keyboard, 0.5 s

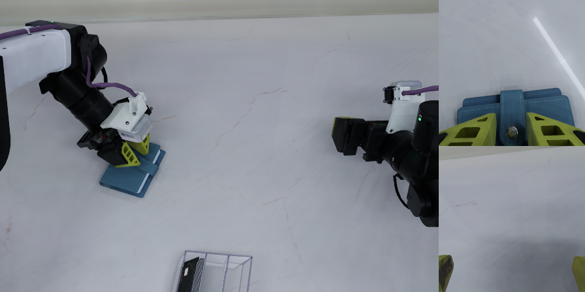R 256 627 496, -21 43 88, 97 16 16, 95. L -144 670 453, 58 76 -29, -43 -3 -90, 27. Camera 710, 0 82 58, 100 0 0

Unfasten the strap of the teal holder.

L> d15 r20 s34 q16 j4 x1
